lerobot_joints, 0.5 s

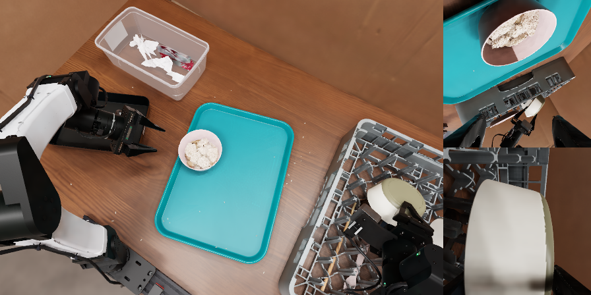R joints 0 88 34 25 -4 -92, 422 -239 145, 89 7 -45, 45 3 90, 49. L joints 42 95 62 -69 52 -39, 272 310 156, 41 -68 -60, 88 13 46, 45. Camera 133 27 773, 31 21 -93, 55 -84 -1
{"right_j1.pos": 0.3, "right_j2.pos": 87.7, "right_j3.pos": 34.3, "right_j4.pos": 24.6, "right_j5.pos": -4.0, "right_j6.pos": -91.8, "right_grip.pos": 56, "left_j1.pos": 42.3, "left_j2.pos": 95.4, "left_j3.pos": 62.0, "left_j4.pos": -68.8, "left_j5.pos": 51.9, "left_j6.pos": -38.7, "left_grip.pos": 51}

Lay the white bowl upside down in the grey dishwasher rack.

{"right_j1.pos": 0.1, "right_j2.pos": 92.4, "right_j3.pos": 36.0, "right_j4.pos": 23.0, "right_j5.pos": -4.0, "right_j6.pos": -92.3, "right_grip.pos": 50, "left_j1.pos": 42.3, "left_j2.pos": 95.4, "left_j3.pos": 62.0, "left_j4.pos": -68.8, "left_j5.pos": 51.9, "left_j6.pos": -38.8, "left_grip.pos": 53}
